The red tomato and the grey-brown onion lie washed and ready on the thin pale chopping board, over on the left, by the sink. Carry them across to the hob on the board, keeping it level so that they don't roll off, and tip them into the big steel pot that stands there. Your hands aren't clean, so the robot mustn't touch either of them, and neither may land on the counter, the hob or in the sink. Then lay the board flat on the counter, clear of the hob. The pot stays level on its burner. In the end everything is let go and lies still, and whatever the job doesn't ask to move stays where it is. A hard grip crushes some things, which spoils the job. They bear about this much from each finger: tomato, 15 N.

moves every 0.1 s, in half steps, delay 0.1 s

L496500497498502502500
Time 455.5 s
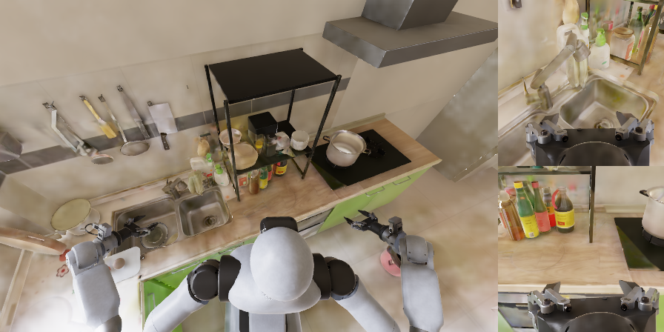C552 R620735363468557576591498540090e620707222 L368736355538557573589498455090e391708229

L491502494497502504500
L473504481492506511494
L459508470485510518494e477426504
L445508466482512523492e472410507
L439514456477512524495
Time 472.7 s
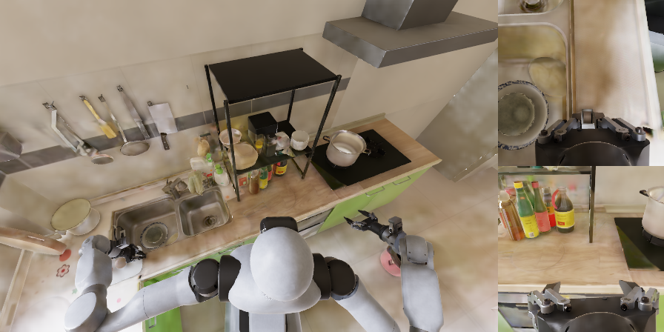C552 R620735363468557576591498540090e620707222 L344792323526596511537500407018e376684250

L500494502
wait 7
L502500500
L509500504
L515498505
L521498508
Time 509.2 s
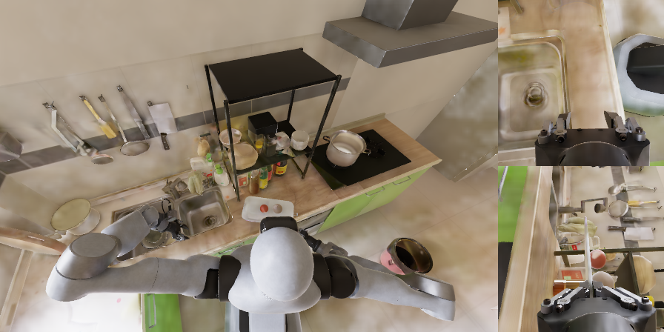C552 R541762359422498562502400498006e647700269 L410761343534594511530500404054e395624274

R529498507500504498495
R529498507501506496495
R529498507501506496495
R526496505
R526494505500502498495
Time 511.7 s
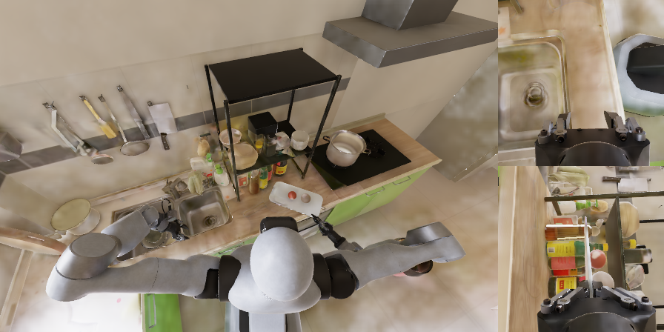C552 R575753368440498580501400499006e645666302 L410761343534594511530500404054e395624274

R529494507502504498495
R529494507501504496495
R529494507501506496495e501486484
R527492507500506498495e502490476
R527492507
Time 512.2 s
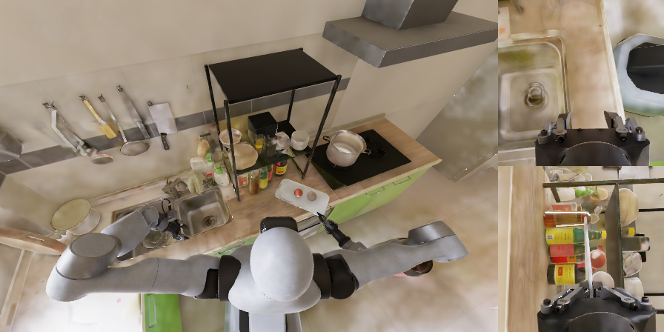C552 R583751370445499584500400499006e645662302 L410761343534594511530500404054e395624274

R527494509500504498495
R531494510500506498495
R529492507500506498495e501492484
R529492509503506496495e502492478
R529492509502506498495
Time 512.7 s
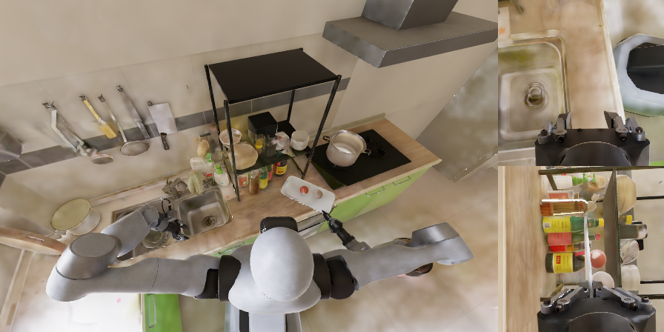C552 R589749372450499587501400499006e644660299 L410761343534594511530500404054e395624274

R531494508500506498495
R529494507500506498495
R529492509500506498495e499490482
R529492509501506496495e500490476
R531492510501506496495
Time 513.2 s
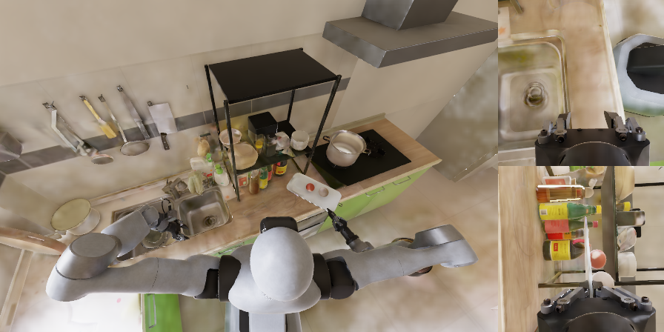C552 R596747374456498590501400499006e644658297 L410761343534594511530500404054e395624274

R531492510500506498495
R531492510500506498495
R529492509500506498495e499492482
R528492511501506496495e500492478
R530490512501506496495
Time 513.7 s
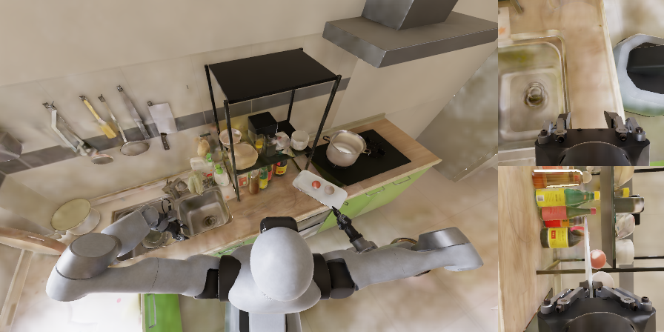C552 R603745377462499592501400499006e644656294 L410761343534594511530500404054e395624274

R530492512500506498495
R530492512500506498495
R530490512500508498495
R530490512501508496495e500494478
R526490513501506496495e501498474
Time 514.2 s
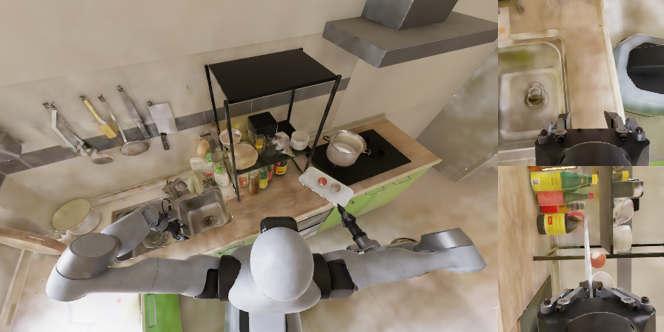C552 R610742380469499595500400499006e643654293 L410761343534594511530500404054e395624274

R526490515502506498495
R528492515500506498495
R528494515500506498495
R527490517500506498495
R527488517501506496495
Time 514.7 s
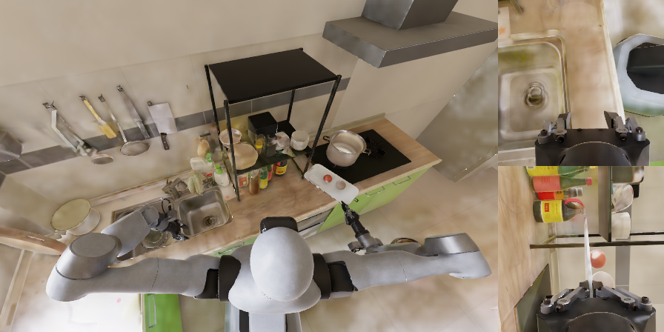C552 R616741383475499597501400499006e643653289 L410761343534594511530500404054e395624274

R527488519501504496495e499496482
R526488523501504496495e502500480
R527490521502506498495
R527492521500506498495
R524492523
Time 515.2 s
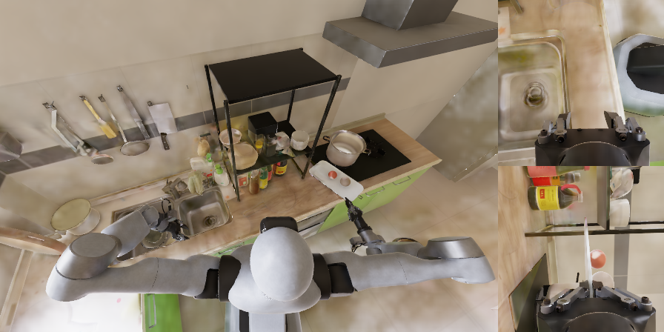C552 R621739387480499598501400499006e643653286 L410761343534594511530500404054e395624274

R524486523503504496495
R526488523503506496495
R522490526
R521490528
R523490529501502496495
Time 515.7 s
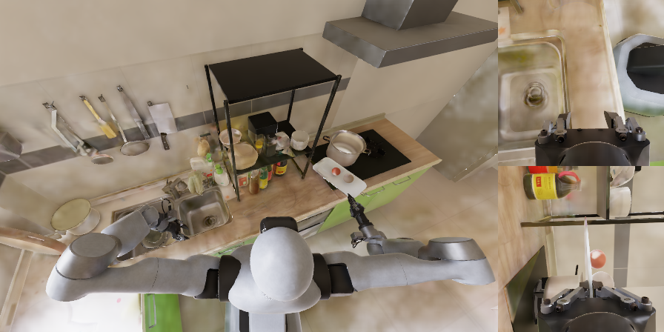C552 R626737393484499599500400499006e643653286 L410761343534594511530500404054e395624274

R524490527501504496495
R522490526
R519490528502502498495
R519490530
R517490532
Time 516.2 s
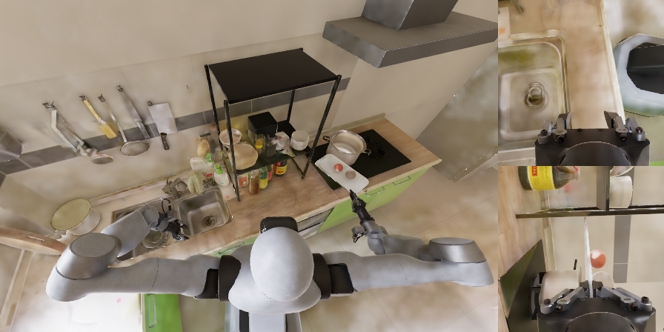C552 R630736399486499599500400499006e644655285 L410761343534594511530500404054e395624274

R519490532501502496495
R521490530
R519488530
R519490532
R517490532
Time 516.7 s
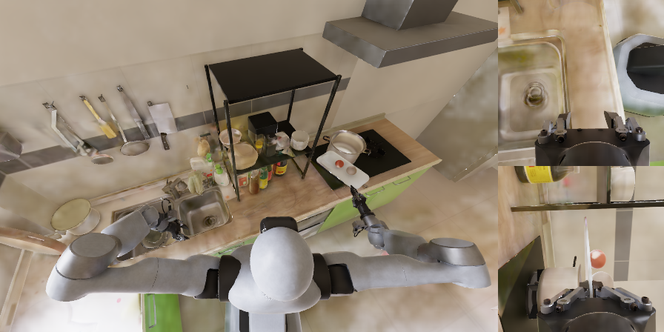C552 R633736406487500599500400500006e645657285 L410761343534594511530500404054e395624274

R517490532
R516490533
R516490533
R517490532
R515490531502498498495
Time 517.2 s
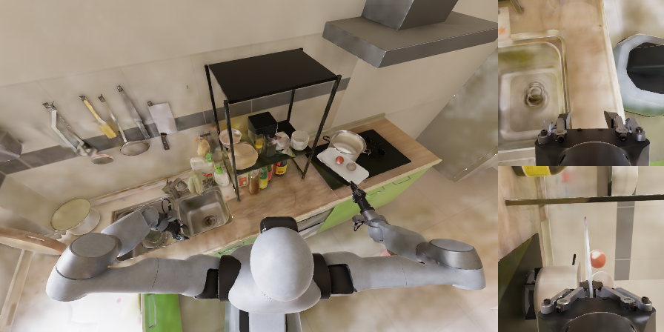C552 R635735413487500599500400500006e646662285 L410761343534594511530500404054e395624274

R514490533
R516490533
R514488533503498496495
R514488533
R517490532
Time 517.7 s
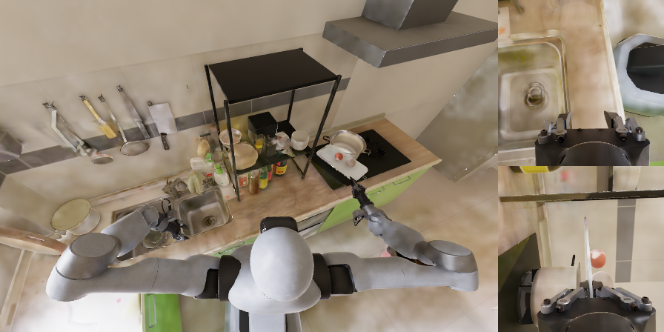C552 R636735420484499599501400499006e648669285 L410761343534594511530500404054e395624274

R517490532503498496495
R514490533
R516488533502498498495
R514488533
R516490533503498496495
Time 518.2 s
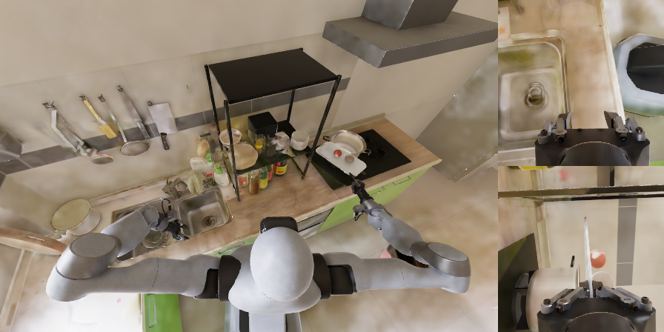C552 R637735427482499598501400499006e649677285 L410761343534594511530500404054e395624274

R516488533
R518488534502498498495
R516488533
R519490532500498498495
R517488532
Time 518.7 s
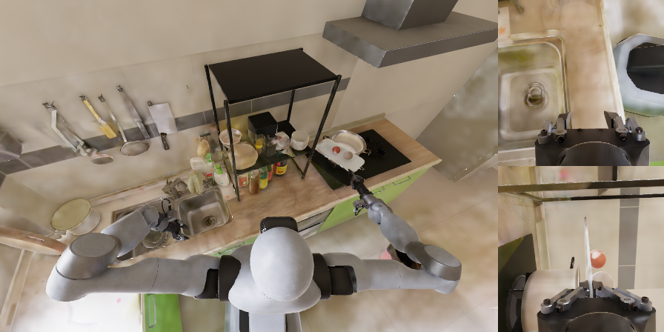C552 R638736435478499598500400499006e650687286 L410761343534594511530500404054e395624274

R518486534503500496495
R514488533502498498495
R515490529
R519490528502500498495
R515490527502498498495
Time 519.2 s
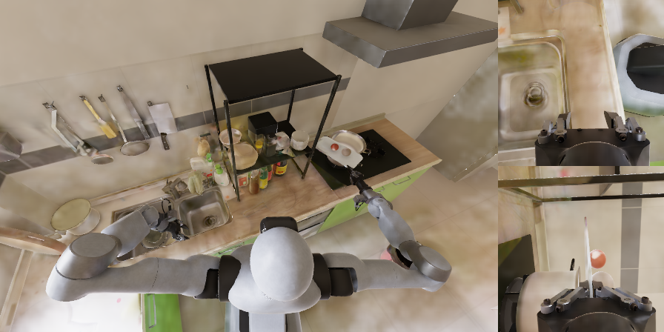C552 R639736442475500597500400500006e649697288 L410761343534594511530500404054e395624274

R516490523
R516488521502500498495
R515490519
R515492519502500498495
R515492517
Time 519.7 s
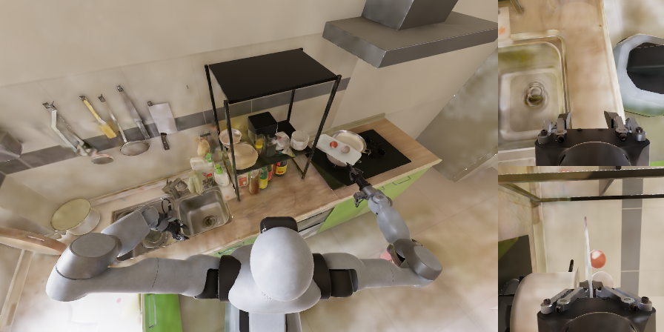C552 R639736447473499596500400499006e647704291 L410761343534594511530500404054e395624274

R516492515
R514492513500500498495
R513492508
R513482504497502504495
R514476503493502507495
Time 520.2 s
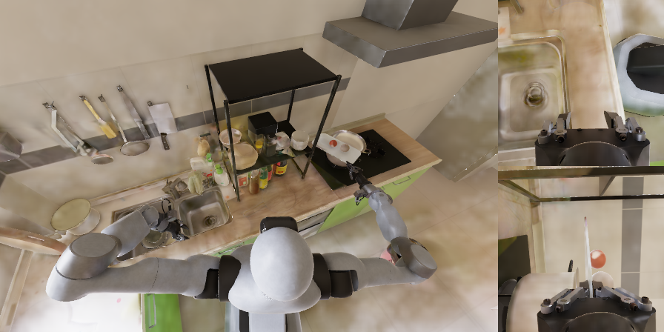C552 R640736449472499596501400500006e646707294 L410761343534594511530500404054e395624274

R509466504491500506495
R511464504492500509495
R510474502
R510486502
R508492501
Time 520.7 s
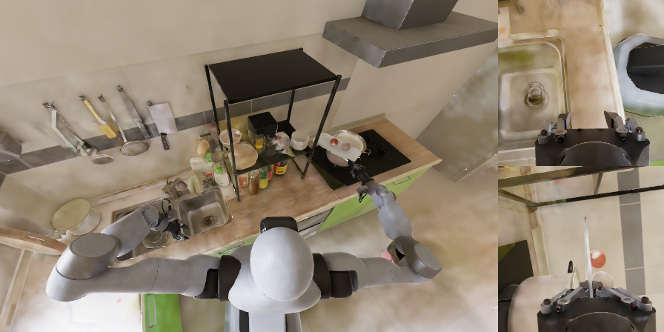C552 R640731450471504596507400506006e647704293 L410761343534594511530500404054e395624274

R508492501
R508492499
R510492500
R510492502
R506496501
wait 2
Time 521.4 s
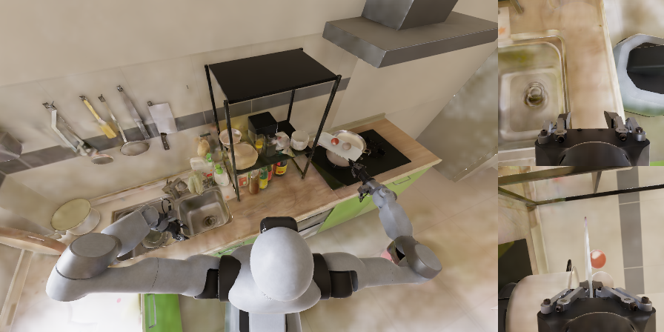C552 R641730450471504596507400506006e647704293 L410761343534594511530500404054e395624274

hold
R510494502493502505495
R517486505486500512495
R513478506488500512495
R509476506490502512495
R505484505488500510495
R501482504490498510495
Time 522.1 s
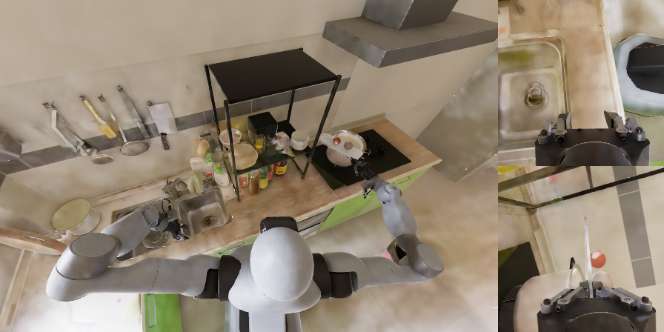C552 R644728451471512595517403517006e647702294 L410761343534594511530500404054e395624274

R503480505492500509495
R501486504495500507495
R502490502495500505495
R504490503495500505495
R504490503495500505495
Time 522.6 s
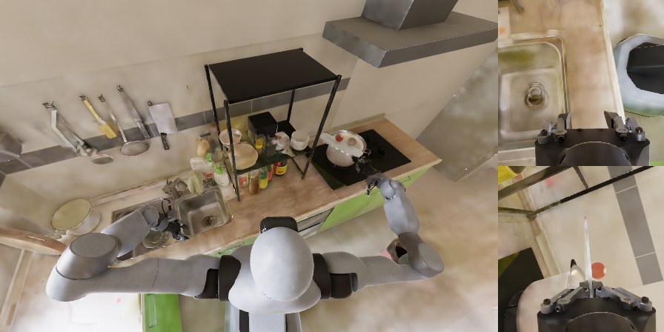C552 R644724452470516594523406524006e647702295 L410761343534594511530500404054e395624274

R503492505495500505495
R501498504493500505495
R502500502493500505495
hold
R500506502
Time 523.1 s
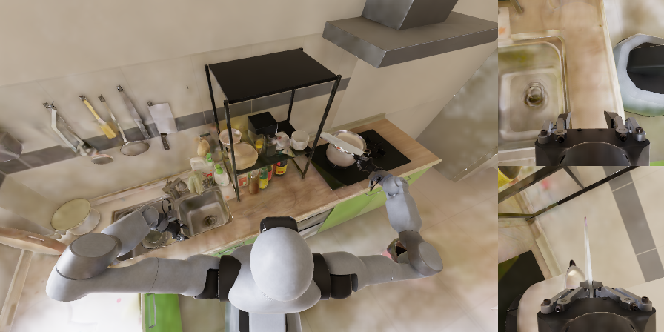C552 R645721452470519593527408528006e647702296 L410761343534594511530500404054e395624274

R498510500
R498510500
R498508500
R498506500
R498504500
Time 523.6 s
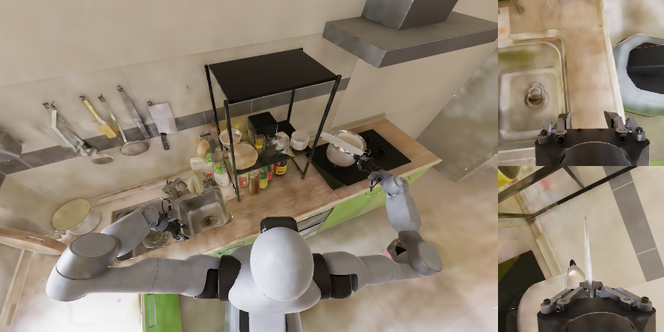C552 R645721453470519593527408528006e647702296 L410761343534594511530500404054e395624274

hold
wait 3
R502502500e500500500
R508504499503502496495e501502496
R519508497507504495495e499504492
R523512494509506494495e500504488
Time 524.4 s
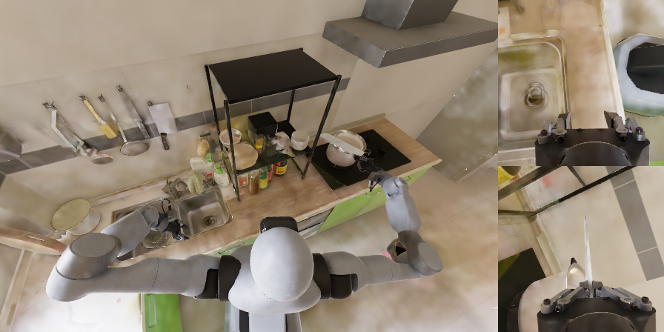C552 R647723453471519594526407527006e647702296 L410761343534594511530500404054e395624274

R530518491510506490495e501506486
R533518486513506486495e501506484
R538518481515506484495e502504480
R535522474515506484495e502504478
R532518469515504482495e502502476
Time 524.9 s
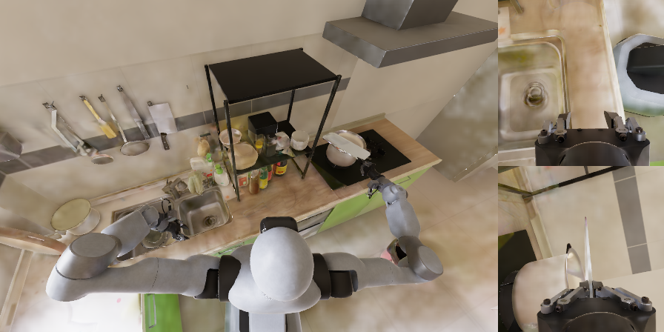C552 R654728449478510597516402514006e647704292 L410761343534594511530500404054e395624274

R523516462518500481495e501500474
R516514456520498481495e501500472
R509516449518496481495e501498472
R499514441518492481495e501494470
R487512437518488481495e501492472
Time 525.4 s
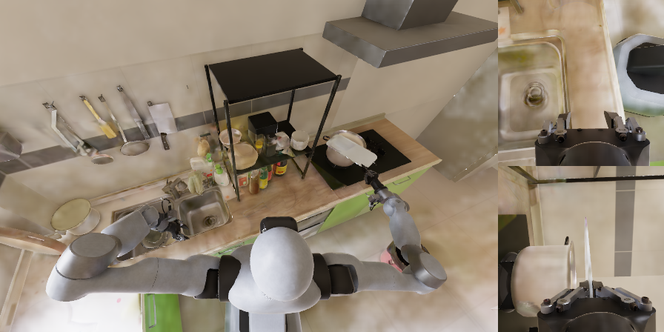C552 R658732438477497597499400497006e648704285 L410761343534594511530500404054e395624274

R478514433515484482495e501490474
R473512428515482486495e501488474
R469510423514480488495e502486476
R466512421512478490495e502486476
R464512420509478494495e502484478
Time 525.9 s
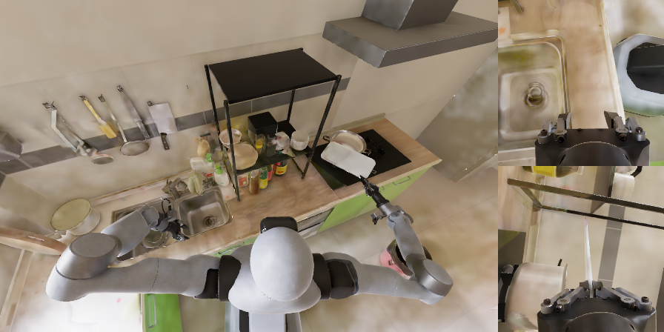C552 R650735419459487590487403480006e648702278 L410761343534594511530500404054e395624274

R465508422507480495495e502482480
R465508424507480497495e501482482
R464504430504480499495e500486488
R471504438502480500495e500486490
R475498447504484501495e501488494
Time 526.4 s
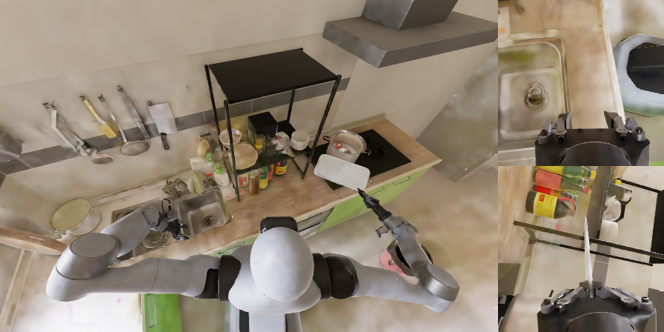C552 R640738399442483580489405472006e648699274 L410761343534594511530500404054e395624274

R484500456502488500495e501490494
R486502467500490502495e501492496
R493498482e500496498
R499498496e500498500
R500496500
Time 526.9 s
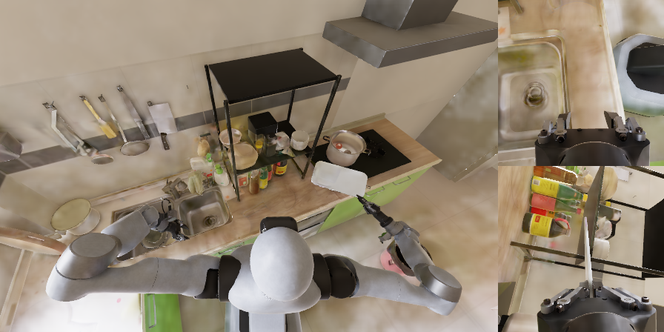C552 R637738390436482574492405470006e648697272 L410761343534594511530500404054e395624274

hold
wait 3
R494506499e500502502
R478530496496496501495e498512500
R455564490487494502495e496524497
R432594485481492503495e493534493
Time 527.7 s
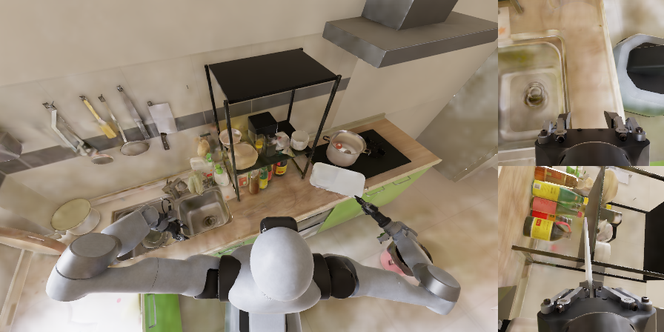C552 R634742390434483574493404472006e648699273 L410761343534594511530500404054e395624274

R402612480481486503495e490546498
R376616477481482505495e489552506
R358614478481480505495e488556512
R342604475481476505495e486556520
R336590474485472505495e485554528
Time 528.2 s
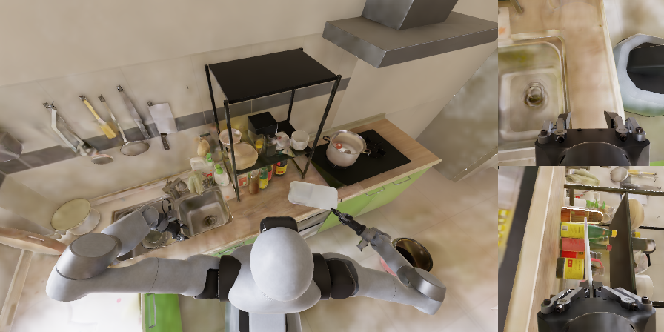C552 R605771384425495565498401489006e645710274 L410761343534594511530500404054e395624274

R342572473487472504495e486550532
R362554475489474502495e486540530
R392534478494480501495e489528526
R433520486498488500495e493518517
R473508493e497508508
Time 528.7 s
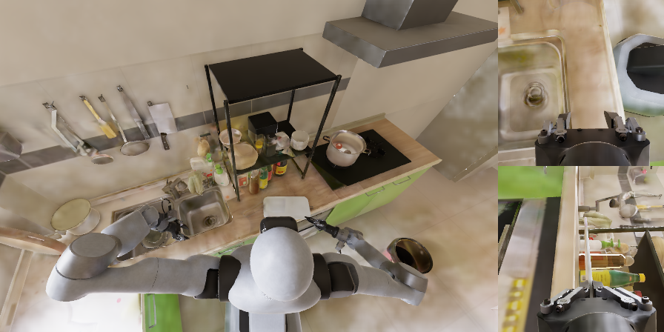C552 R573786378413499549500400498006e642720280 L410761343534594511530500404054e395624274

R492502499
hold
R498502498
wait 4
R498512500
R500522500
R500522500
